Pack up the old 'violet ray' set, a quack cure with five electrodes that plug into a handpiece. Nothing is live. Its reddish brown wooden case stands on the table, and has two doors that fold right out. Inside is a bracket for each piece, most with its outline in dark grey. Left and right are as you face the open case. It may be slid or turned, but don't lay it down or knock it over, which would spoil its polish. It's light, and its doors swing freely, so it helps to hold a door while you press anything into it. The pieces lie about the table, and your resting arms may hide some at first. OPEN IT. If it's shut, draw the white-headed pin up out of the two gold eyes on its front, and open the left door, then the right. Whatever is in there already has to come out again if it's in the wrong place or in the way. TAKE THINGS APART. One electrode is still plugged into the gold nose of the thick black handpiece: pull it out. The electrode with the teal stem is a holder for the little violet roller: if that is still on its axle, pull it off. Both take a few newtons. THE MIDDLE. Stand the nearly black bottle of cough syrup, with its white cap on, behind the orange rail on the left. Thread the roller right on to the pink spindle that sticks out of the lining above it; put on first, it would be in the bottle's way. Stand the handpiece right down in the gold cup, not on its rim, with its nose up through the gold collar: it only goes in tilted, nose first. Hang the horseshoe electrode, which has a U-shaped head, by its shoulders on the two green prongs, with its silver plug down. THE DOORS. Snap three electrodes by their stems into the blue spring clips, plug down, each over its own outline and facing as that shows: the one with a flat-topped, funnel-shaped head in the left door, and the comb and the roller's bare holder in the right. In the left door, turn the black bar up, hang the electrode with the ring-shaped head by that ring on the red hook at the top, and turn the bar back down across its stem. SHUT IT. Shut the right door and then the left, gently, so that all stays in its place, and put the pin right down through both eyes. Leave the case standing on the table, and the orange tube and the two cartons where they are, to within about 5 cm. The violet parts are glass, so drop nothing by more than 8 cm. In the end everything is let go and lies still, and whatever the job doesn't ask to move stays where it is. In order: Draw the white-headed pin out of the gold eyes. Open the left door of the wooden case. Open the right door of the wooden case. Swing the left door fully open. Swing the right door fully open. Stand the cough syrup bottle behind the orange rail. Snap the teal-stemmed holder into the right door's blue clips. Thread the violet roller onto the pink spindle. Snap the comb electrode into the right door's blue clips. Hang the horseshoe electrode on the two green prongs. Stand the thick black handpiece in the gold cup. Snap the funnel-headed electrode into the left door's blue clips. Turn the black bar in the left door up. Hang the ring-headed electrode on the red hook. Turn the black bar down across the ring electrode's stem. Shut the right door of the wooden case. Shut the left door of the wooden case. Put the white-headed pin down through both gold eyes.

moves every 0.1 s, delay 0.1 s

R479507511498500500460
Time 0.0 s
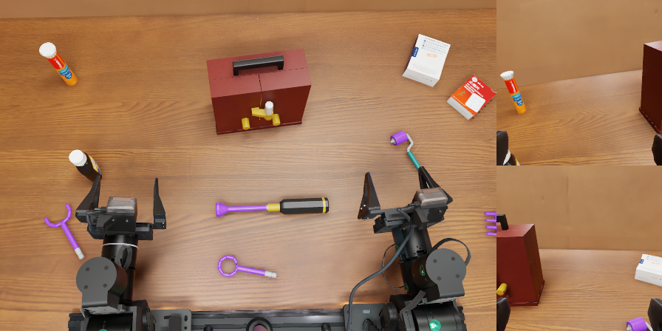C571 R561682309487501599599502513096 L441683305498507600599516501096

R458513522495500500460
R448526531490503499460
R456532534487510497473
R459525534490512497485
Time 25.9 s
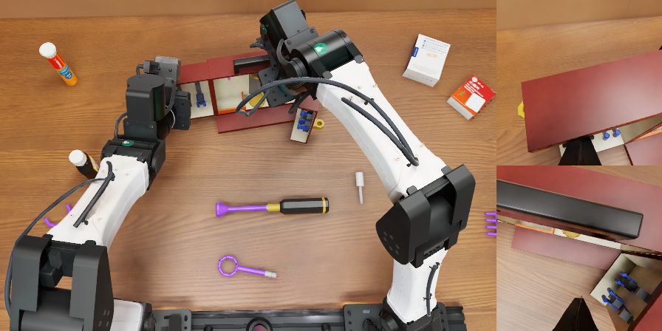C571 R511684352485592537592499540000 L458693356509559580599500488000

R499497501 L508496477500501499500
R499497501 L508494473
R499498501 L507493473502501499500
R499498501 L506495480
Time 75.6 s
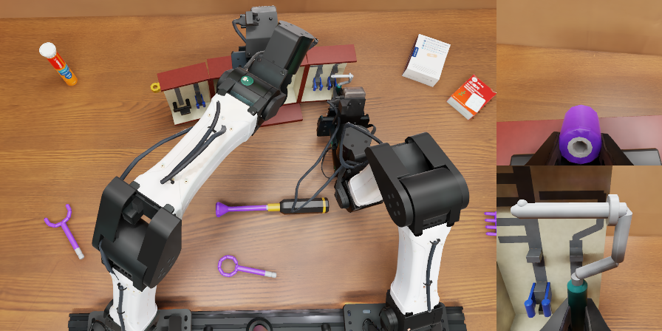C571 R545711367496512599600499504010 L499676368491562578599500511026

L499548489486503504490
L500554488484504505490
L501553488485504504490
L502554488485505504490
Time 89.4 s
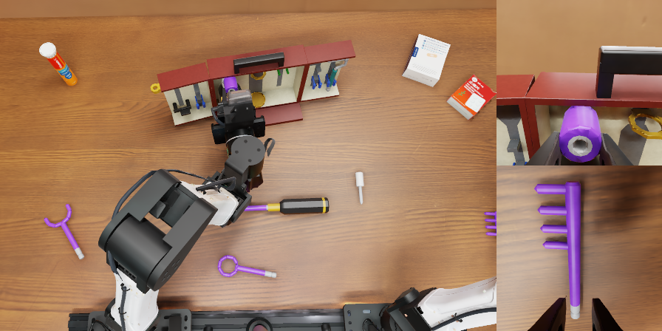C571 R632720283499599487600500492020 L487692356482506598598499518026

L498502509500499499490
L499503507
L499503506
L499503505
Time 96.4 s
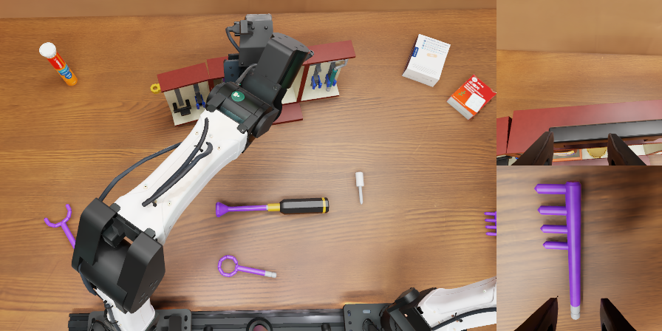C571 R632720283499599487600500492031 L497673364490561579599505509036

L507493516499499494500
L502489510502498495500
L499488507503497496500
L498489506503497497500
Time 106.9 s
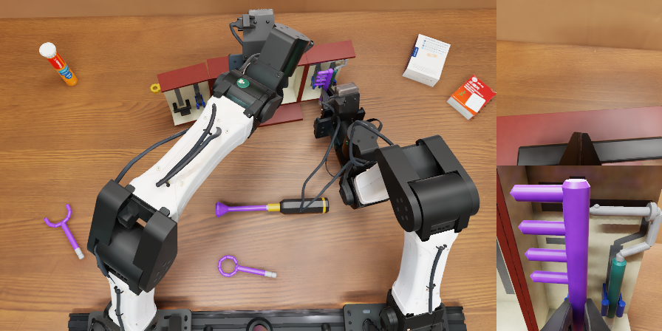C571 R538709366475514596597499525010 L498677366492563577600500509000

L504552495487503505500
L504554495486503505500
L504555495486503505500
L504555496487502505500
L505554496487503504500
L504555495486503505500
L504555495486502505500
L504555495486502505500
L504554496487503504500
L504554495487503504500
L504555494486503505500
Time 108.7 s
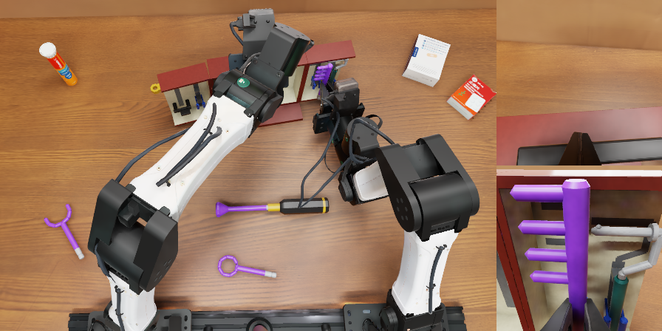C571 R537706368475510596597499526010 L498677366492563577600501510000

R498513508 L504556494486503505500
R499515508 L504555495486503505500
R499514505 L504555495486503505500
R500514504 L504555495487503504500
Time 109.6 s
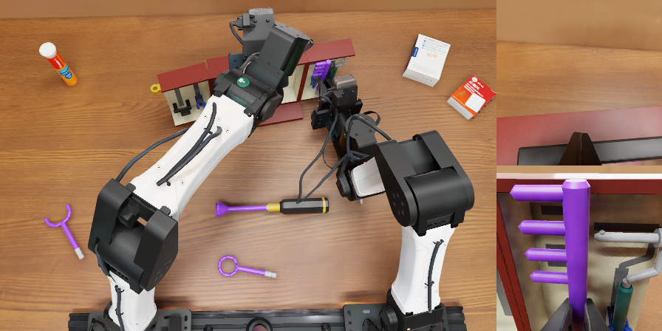C571 R536707370474509596596499527010 L498677366492563577600500510000

R501507500 L504555493486503505500
L504555493486503505500
R501497500 L504555494486503505500
R501497500 L505555494486503505500
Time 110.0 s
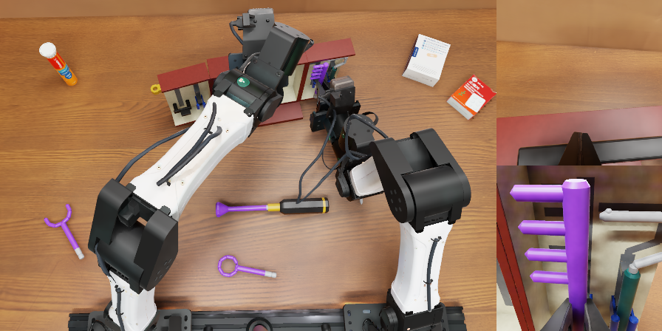C571 R535710370473511596596499527010 L498677366492563577600500510000

R501498500 L505554494487503504500
R500498500 L505554494487503504500
R500498500 L504555493486503505500
R501498500 L504556493486503505500
R501498500 L504555493486503505500
R500498500 L504555493486503505500
L504555493486503505500
L504555494486503505500
R501498500 L505554494486503505500
R501498500 L505554494486503504500
L505554494487503504500
L505554494487503504500
L504555493486503505500
L504556493486503505500
R502498502 L504555493486503505500
R503497504 L504555493486503505500
R502497504 L504555493486503505500
R502497504 L505555494486503505500
R502496503 L505555494487503504500
R502497503 L505554494487503504500
R502497503 L504556493486503505500
R502497503 L504556493486503505500
R502497502 L504555493486503505500
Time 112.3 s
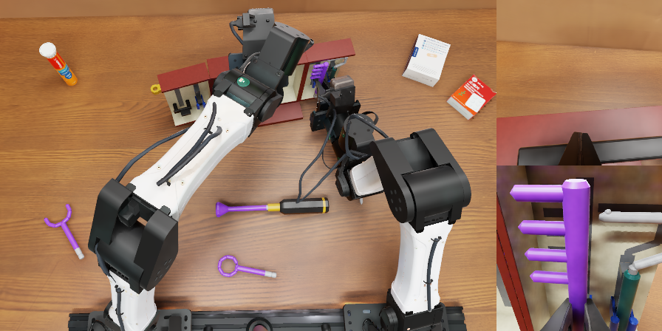C571 R536710371473511596596500527010 L498677366492563577600500510000

R501498502 L504555493486503505500
R500498501 L504555493486503505500
R500498501 L504555494486503505500
L504555494486503505500
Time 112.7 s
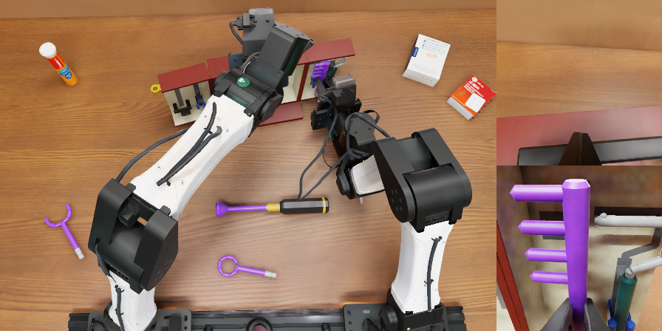C571 R536709371473511596596500527010 L498677366492563577600500510000

L505554494487503504500
L504554494487503504500
L504555493486503505500
R500499502501499500490 L504556493486503505500
R501499504 L504555493486503505500
R500500506 L504555493486503505500
R499502506 L504555493486503505500
R500502508 L504555494486503505500
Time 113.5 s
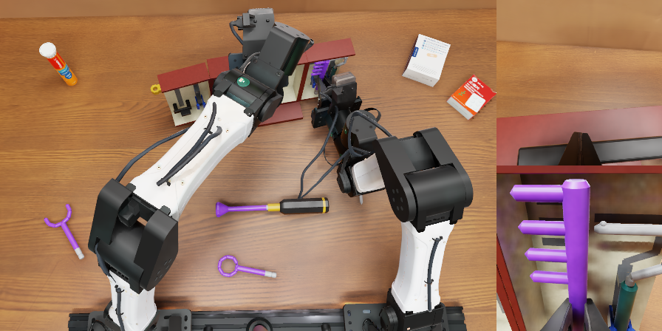C571 R536708373471510595596500529010 L498677366492563577600500510000

R500504508 L504554494487503505500
R500504510 L504554494487503504500
R500505510 L504555493486503505500
R500506508 L504556493486503505500
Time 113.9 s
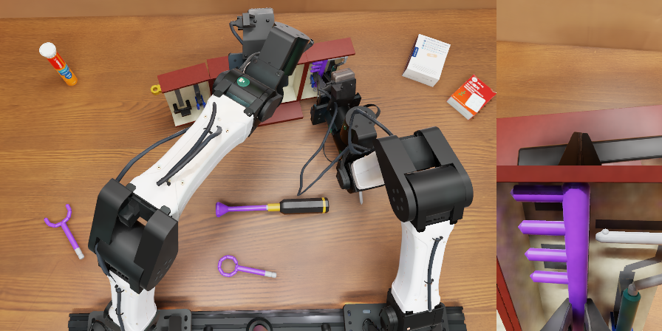C571 R535708374471510595596500529010 L498677367492563577600500510000

R501506506 L504555493486503505500
R501507504 L504555493486503505500
R501507503 L504555493486503505500
R501507503 L505554494487503505500
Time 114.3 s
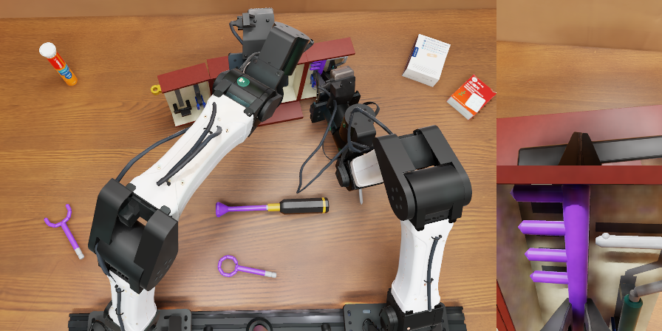C571 R535708375471510595596500529010 L498677367492563577600500510000

R502507503 L505554494487503505500
R502506501 L504555493486503505500
R501506501 L504555493486503505500
R501506501 L504555493486503505500
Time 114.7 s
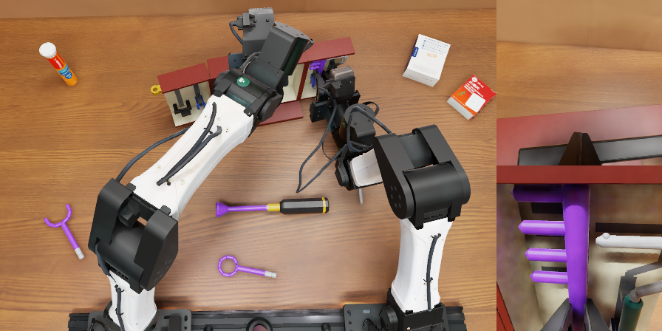C571 R535708376471509595596500529010 L498677367492563577600500510000

R501506501 L505554493486503505500
R501506500 L505554493486503505500
R501506500 L505554493487503505500
R501506500 L505554493487503504500
R501506500499501499514 L505555493486503505500
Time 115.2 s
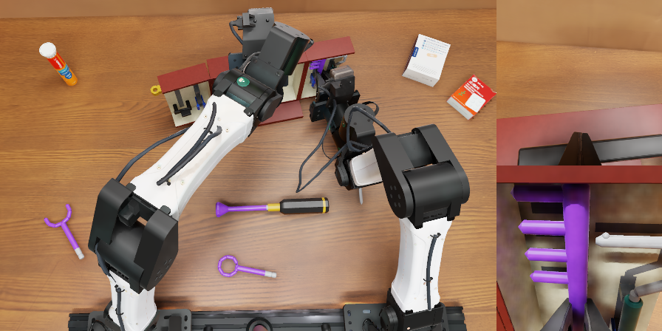C571 R535708376471509595596500529010 L498677367492563577600500510000

R501506500499501499510 L504556492486503505500
R501506499498501499507 L504555493486503505500
R502506497 L504555493486503505500
R501505497 L505555493486503505500
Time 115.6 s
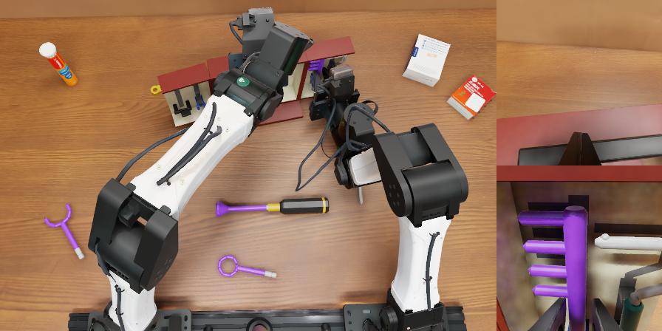C571 R535708377472508596596500529020 L498677367492563577600500510000

R501505497 L505554493486503505500
R501505497 L505554493486503505500
R500504497 L505554493487503504500
R500504497 L505554493487503504500
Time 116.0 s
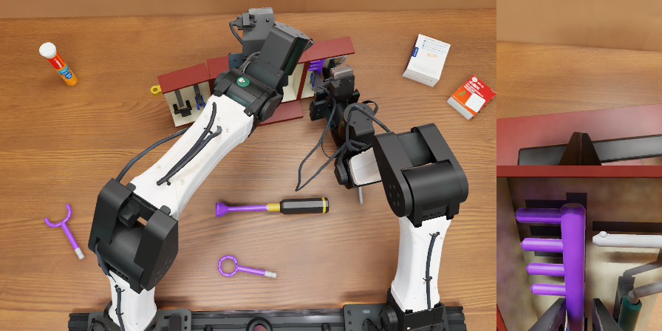C571 R535709377472509596596499528020 L498677367492563577600500510000

R500503497 L504555493486503505500
R500502498 L504556492486503505500
L504555493486503505500
L504555493486503505500
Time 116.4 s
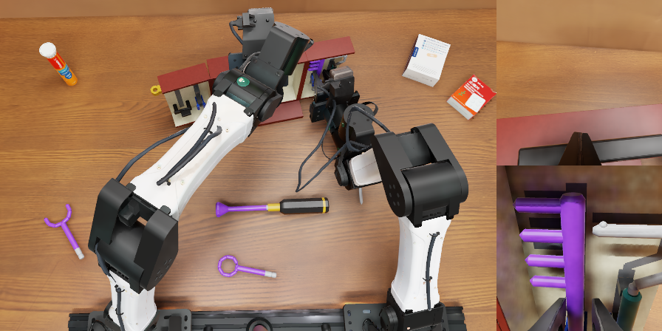C571 R535710376472510596596499528020 L498677367492563577600500510000

L504555493486503505500
R504496483501499501500 L505524501495501502533
R508492467 L505492509503499499533
R514486459501501501500 L504479508504498499518
R517475462502504502500 L503465508506498498500
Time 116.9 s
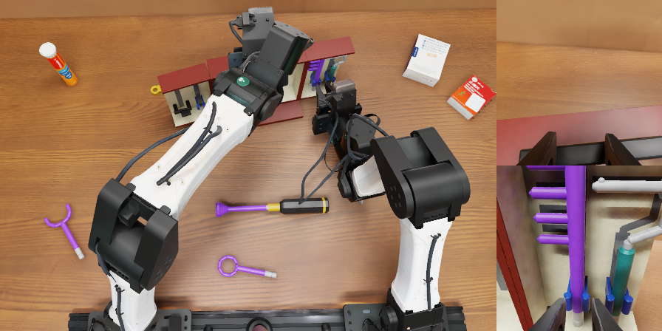C571 R538713366473515595596500528020 L498674367492562578599499510033

R524470458498506502500 L503472508503498500500
R531470452493508502500 L503483507500498502500
R535465449492509501500 L494482497497498499500
R534461450494510502500 L486483487495498496500
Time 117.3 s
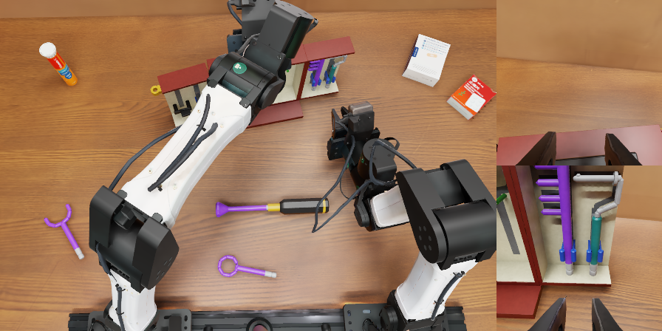C571 R547708348479528594598500522020 L498663367492560579599499511033

R532461450495509502500 L468500474489496495500
R531462451495508502500 L454506465487494493500
R529452455498507501500 L446511458485493492500
R526443459501505501500 L447517458483493491500
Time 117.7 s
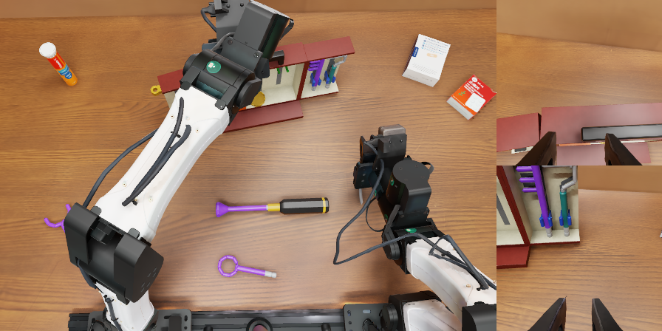C571 R559700328489543590599500512020 L482663357489571569598499517033

R522445464502504501500 L451524459483494491500
R519446470503503501500 L453527459483495492500
R512459480502501500500 L455529459483496492500
R507471488501500500500 L456530460483496492500
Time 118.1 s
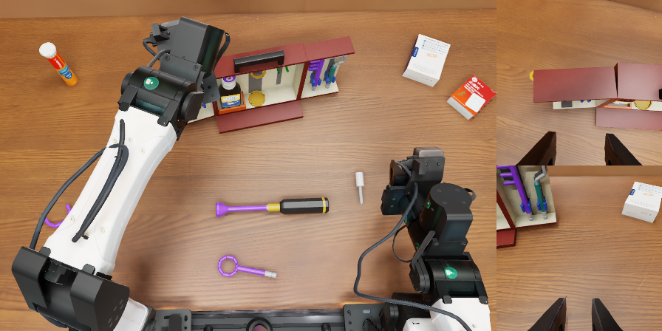C571 R568690314497549587600500503020 L463669343488583555596496528033

R501479497 L456532459483496492500
R498479502504497500500 L456533459483497492500
R497478504506497501500 L456532459483497492500
R497480504505498501500 L457531459483498492500
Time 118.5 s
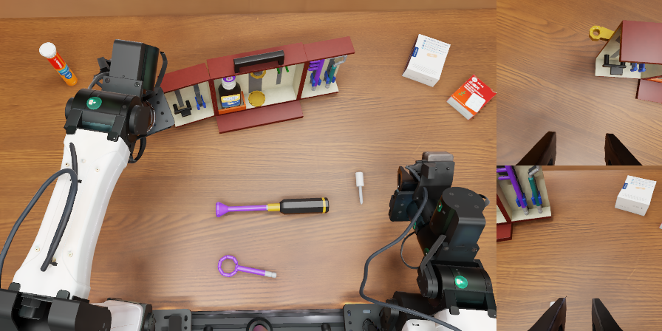C571 R569690312497551586600500503020 L444678329489592539592494539033

R497480504505498501500 L458531459483499492500
R497480504505498500500 L458531460483499492500
R497485503504498500500 L458536461482499491500
R498492501 L458542461481500490500
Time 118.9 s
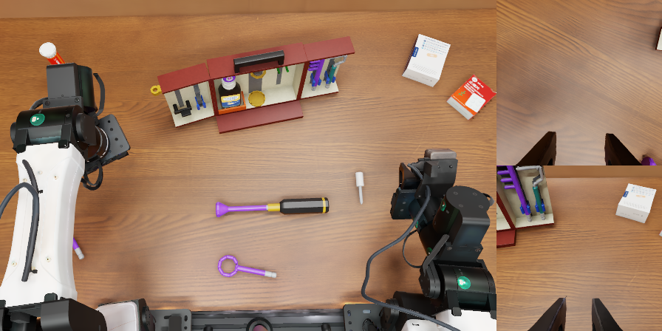C571 R569686313496548587600500504020 L426686316493597521587496548033

R499496500 L459545461481500490500
R500497500 L460547461481501490500
L458547461483501492500
L455546462484500494500
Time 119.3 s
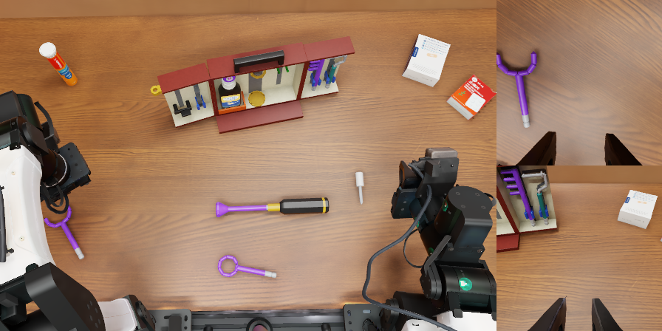C571 R568685313495547588600500505020 L410698303499600504583498555033

L459547464485500493500
L463547466486499492500
L479541475490501494500
L492535484495502496500
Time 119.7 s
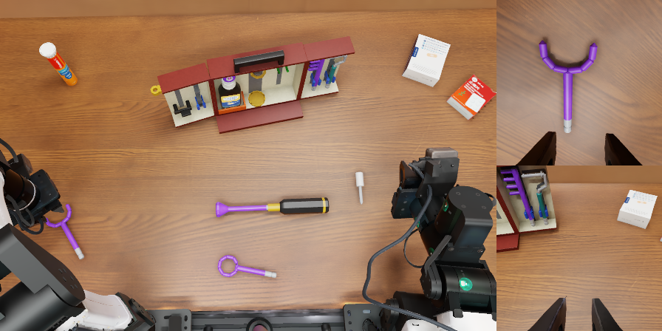C571 R568685313495548588600500505020 L396711293506600493580500561033

L504527489496503497500
L508522488495502496500
L508517490495502496500
L505513493496501497500
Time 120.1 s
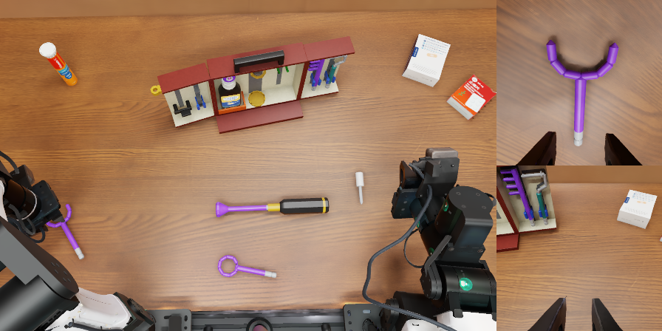C571 R568685313495548588600500505020 L397716291506599492581500559033

L503511494496501497500
L503510494496501497500
L503510494496501497500
L503510494496501497500
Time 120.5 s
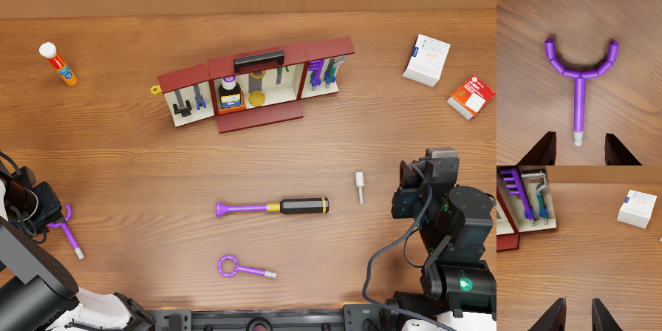C571 R568685313495548588600500505020 L397716291507599492581500559033

L503509495497501498500
L502505497
L501502499
hold
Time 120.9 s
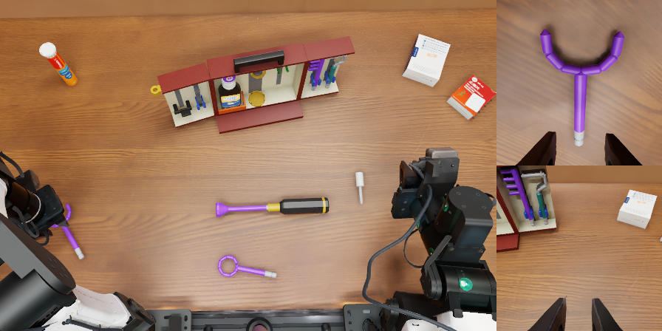C571 R568685313495548588600500505020 L397718289509599489581500558033

hold
L500513499
L501525497
L504528494
L504523494
